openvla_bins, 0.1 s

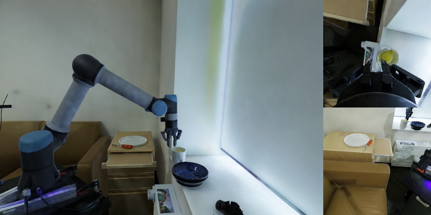R 63 224 982, 3 99 14, 96 -7 29, 28. Camera 527, 1 -99 -13

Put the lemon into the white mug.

128 128 128 128 128 128 85
